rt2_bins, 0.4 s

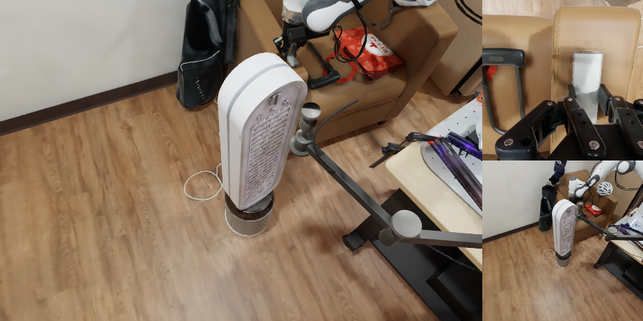R 645 272 23, -2 -1 -100, 21 98 -2, 31. Camera 13 938 946, 37 -27 -89, -57 -82 1

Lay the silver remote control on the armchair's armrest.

0 128 128 128 128 127 129 254
